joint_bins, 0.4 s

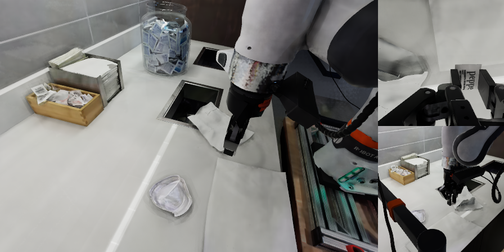R joints 7 -14 22 -154 8 141 27, 349 190 86, -2 0 -100, 10 100 0, 24. Camera 380 499 396, 17 -72 -67, -94 -32 10

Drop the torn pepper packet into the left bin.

103 143 104 141 116 129 101 40
